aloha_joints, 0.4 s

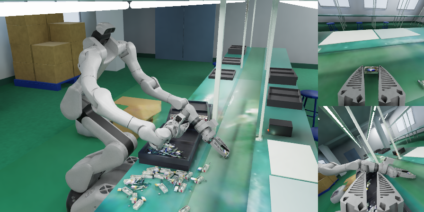R joints -6 -51 -63 -59 70 -7 77, 535 -89 238, 9 99 -13, 87 -14 -48, 39. L joints 20 -3 21 -52 -13 29 8, 765 35 24, 77 -17 -62, -21 -98 2, 55. Base. Camera 928 -1559 886, -33 88 -34, 94 35 0
[0.351, -0.058, 0.368, -0.907, -0.235, 0.504, 0.134, 0.46, -0.103, -0.885, -1.101, -1.032, 1.214, -0.116, 1.352, 0.32, 0.000, 0.000, 0.000]

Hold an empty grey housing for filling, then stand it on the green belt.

[0.313, -0.085, 0.354, -0.784, -0.198, 0.420, 0.114, 0.36, -0.087, -0.894, -1.120, -1.032, 1.224, -0.107, 1.347, 0.34, 0.000, 0.000, 0.000]
